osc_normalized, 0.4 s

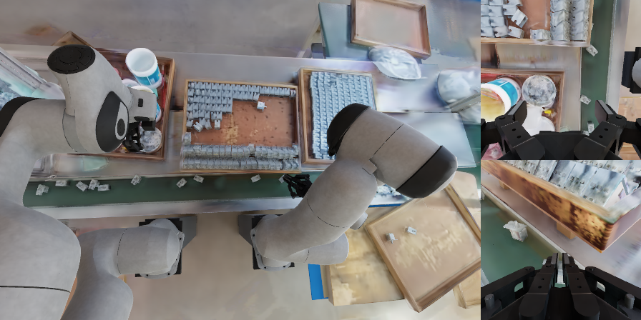R 225 -314 30, 59 63 -51, 74 -68 1, 6. L 331 229 315, 0 0 -100, -100 -1 0, 85. Camera 82 0 960, 24 -11 -96, -3 -99 10

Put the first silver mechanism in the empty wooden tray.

[-0.182, -0.199, 0.141, -0.009, -0.029, 0.072, 1.00, 0.000, 0.000, 0.000, 0.000, 0.000, 0.000, -1.00]
